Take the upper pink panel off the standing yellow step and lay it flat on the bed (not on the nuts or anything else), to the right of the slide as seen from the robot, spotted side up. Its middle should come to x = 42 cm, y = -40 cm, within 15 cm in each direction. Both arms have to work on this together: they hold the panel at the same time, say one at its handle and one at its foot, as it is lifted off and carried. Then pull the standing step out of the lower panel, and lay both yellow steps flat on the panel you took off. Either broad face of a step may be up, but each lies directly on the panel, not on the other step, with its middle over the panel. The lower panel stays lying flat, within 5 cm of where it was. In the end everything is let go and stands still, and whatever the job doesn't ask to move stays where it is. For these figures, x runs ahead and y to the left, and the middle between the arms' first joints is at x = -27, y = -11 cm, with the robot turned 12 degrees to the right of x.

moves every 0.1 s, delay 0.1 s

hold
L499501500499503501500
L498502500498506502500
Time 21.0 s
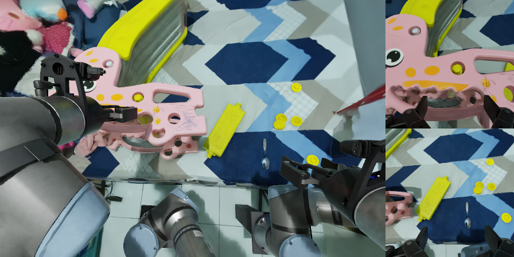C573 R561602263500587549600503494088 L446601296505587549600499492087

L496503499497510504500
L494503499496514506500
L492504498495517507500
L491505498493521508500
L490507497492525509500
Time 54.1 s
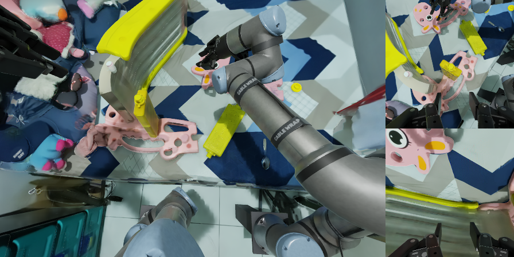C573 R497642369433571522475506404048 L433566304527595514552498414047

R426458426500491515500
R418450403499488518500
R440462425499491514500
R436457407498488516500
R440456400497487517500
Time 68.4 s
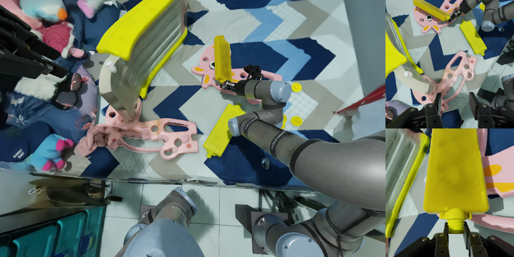C573 R532686365448569551580560499025 L433566304527595514552498414047

R492509499500499469490
R492509500500499469490
R493509500500499469490
R494509500500500469490
R494509500500500469490
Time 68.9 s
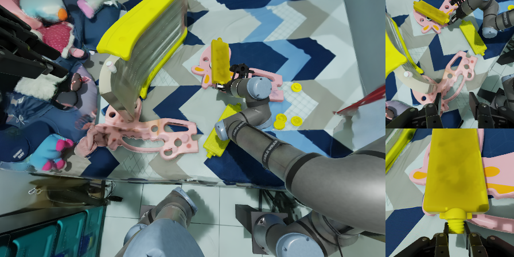C573 R530690365473582550595531499025 L433566304527595514552498414047

R495508500500500472490
R496507500500500475490
R497504500500499482490
R498502500500499489490
R499502500500500494524
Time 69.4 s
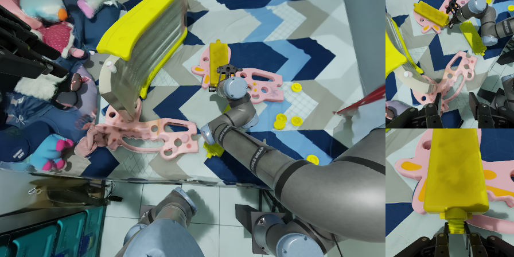C573 R529692365496586550600505499025 L433566304527595514552498414047

R499501500500500497524
R499500500500500498524
R499500500500500499524
R499500500500500500522
R499500500500500500507
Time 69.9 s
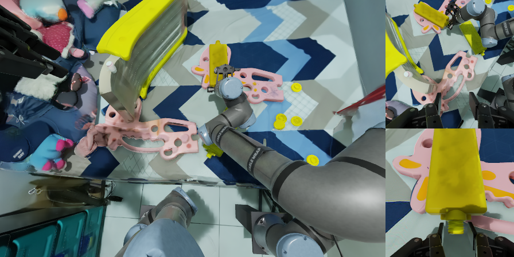C573 R529692365500587550600500500045 L433566304527595514552498414047

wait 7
R500490499
R500480498
R500464496
R500448495
R500446495
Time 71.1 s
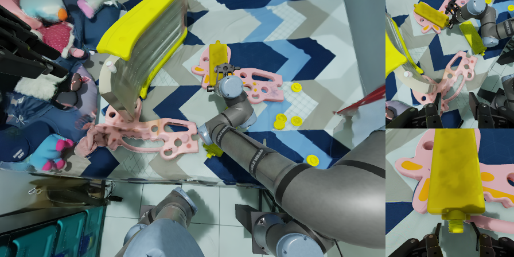C573 R529689364500587550600500499048 L433566304527595514552498414047

R500447495
R500460496
R500473497
R500484498
R500491499
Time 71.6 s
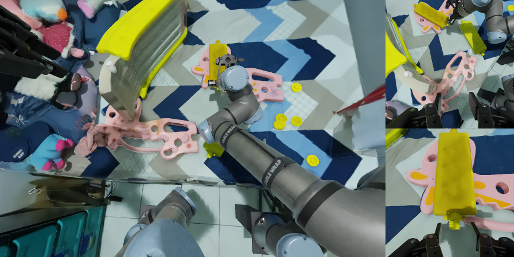C573 R529676363500587550600500500048 L433566304527595514552498414047

R500495500
R500497500
hold
hold
hold
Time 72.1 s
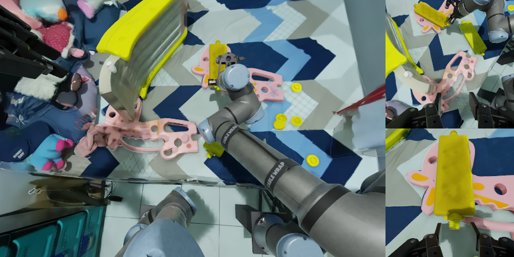C573 R529674363500587550600500500048 L433566304527595514552498414047

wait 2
R497502497
R491504487498502502500
R482508471495504505500
R473512451491507508500
R465516431487510510500
R460520412483513511500
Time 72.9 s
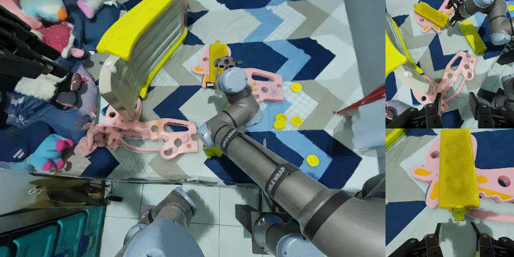C573 R525676357498588547600504496048 L433566304527595514552498414047

R458523396480516511500
R461526383478518510500
R466527374477520509500
R477521401482516506500
R484521399481517504500
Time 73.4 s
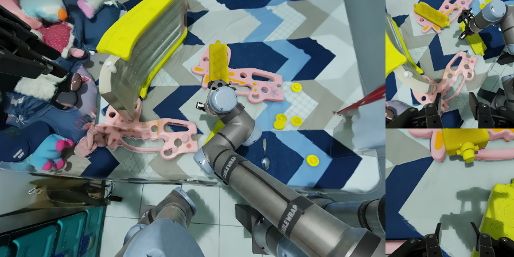C573 R513682326494595529597512479048 L433566304527595514552498414047

R491520399481518502500
R496521394481520500500
R501520395481520499500
R505518404483519497500
R507515419486516497500
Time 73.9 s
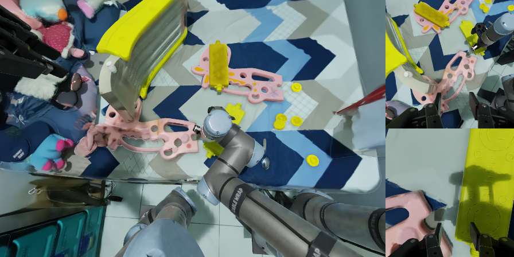C573 R511688295496599511591508458048 L433566304527595514552498414047

R508511440490512497500
R506507461493508498500
R504504477496505499500
R503502488498502499500
R502501494
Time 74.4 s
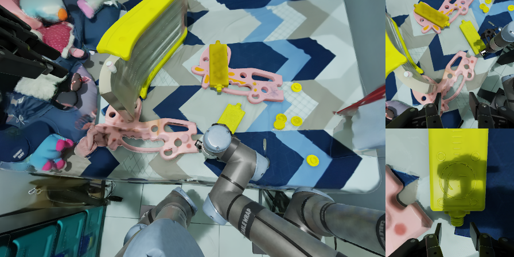C573 R513691279499600501585501447048 L433566304527595514552498414047

R501501497
R501501498
hold
hold
hold
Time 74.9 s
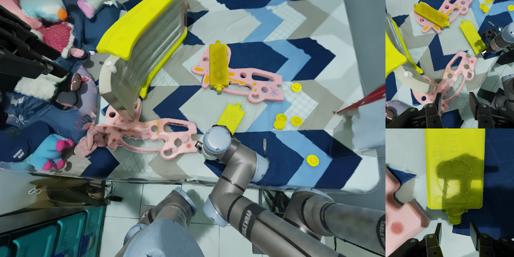C573 R513691277500600501585500447048 L433566304527595514552498414047

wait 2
R500504501
R500508501
R500511501
R501514501
R501514501
R501514501
R501513501
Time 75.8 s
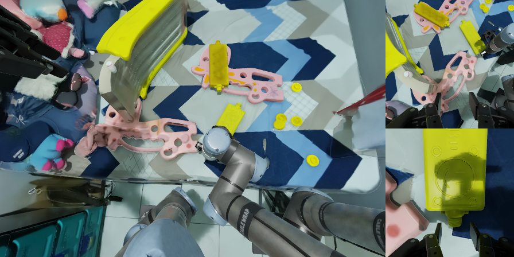C573 R513694277500600501585501447048 L433566304527595514552498414047

R501512501
R500511501
R500510500
R500509500
R500507500
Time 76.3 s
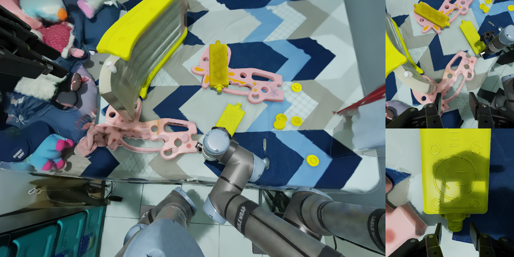C573 R513698277500600501585501447048 L433566304527595514552498414047

R500507500
R500506501
R500506501
R500505501
R500505500
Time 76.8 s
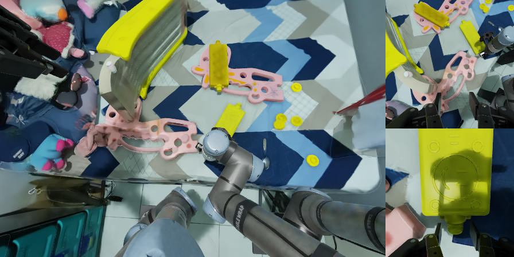C573 R513700277500600501585501447048 L433566304527595514552498414047

R500505500
R500505500
R500505500
R500505500
R500505500
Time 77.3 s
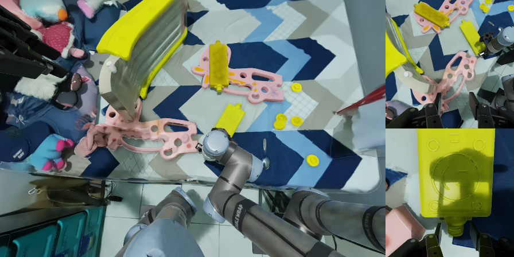C573 R513701277500600501585501447048 L433566304527595514552498414047

R500505501
R500505501
R500505501
R500504500
R500503500
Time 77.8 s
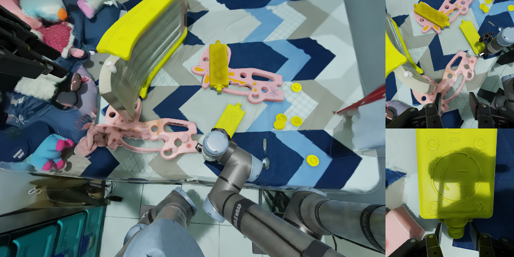C573 R513702277500600501585501447048 L433566304527595514552498414047

hold
hold
hold
hold
R500500500500500500460
R500500500500500500460
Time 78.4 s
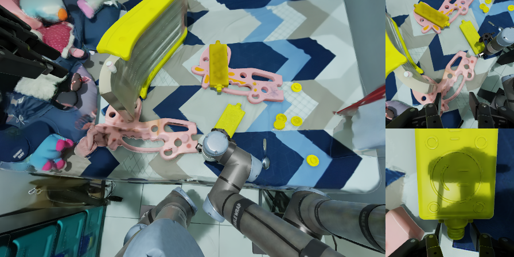C573 R513703277500600501585500447048 L433566304527595514552498414047

R500500500500500500460
hold
R500500500500500500461
R500500500500500500475
R500500500500500500476
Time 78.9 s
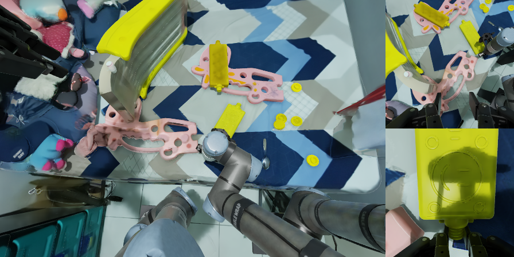C573 R513703277500600501585500447025 L433566304527595514552498414047

R500500500500500500476
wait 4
R501489501495499498490
R502479501490499497490
R502468502484499492490
R503459503479499489490
R503461504478498483490
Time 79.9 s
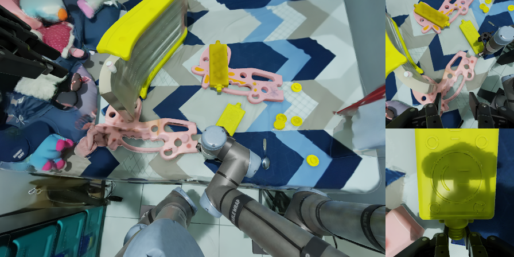C573 R513699277503600494585494448025 L433566304527595514552498414047

R503465503477498480490
R502472503478497476490
R501477503479497474490
R500481503481496473490
R499484503481496472490
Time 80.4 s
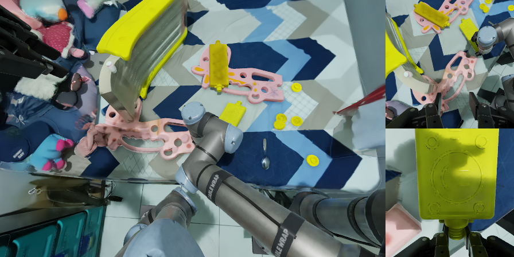C573 R514690278525593472582464455025 L433566304527595514552498414047

R498485503482496472490
R497486503482496472490
R497487504482496472490
R496488504482496472490
R496487504482496473490
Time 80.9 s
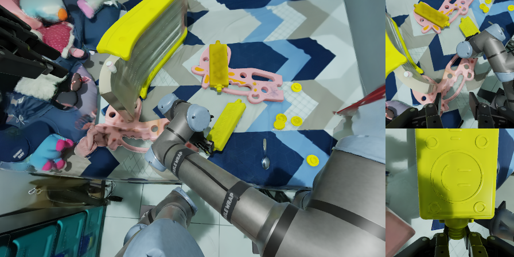C573 R514685279552575458568434467025 L433566304527595514552498414047

R495486504483496473490
R496475503488497479490
R496465502492498485490
R497456501496499490490
R498451500499499494490
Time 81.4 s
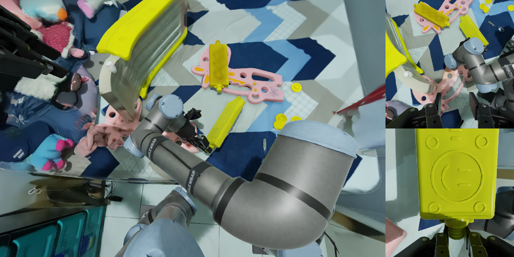C573 R513679280569553451550416480025 L433566304527595514552498414047

R499450499501499496490
R499449499
R499460499
R499472500
R499483500
